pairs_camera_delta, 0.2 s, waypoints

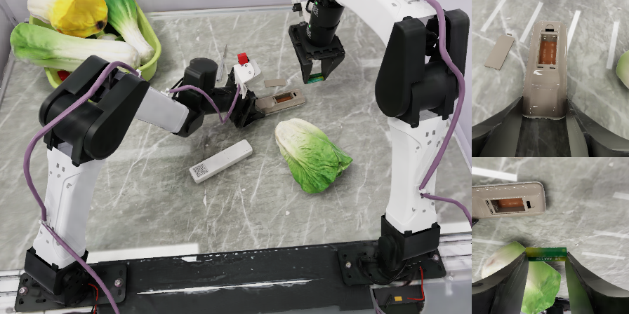R 178 -192 806, -4 38 93, 97 -22 13, 43. L 54 -128 862, 88 -17 45, 39 80 -45, 49. Camera 715, 0 -49 -87

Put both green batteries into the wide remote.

R: position x=-38 y=+10 z=+21 rotation rx=-4.3 ry=-0.5 rz=-3.6 grip=-7 | L: position x=+0 y=+0 z=+0 grip=-15
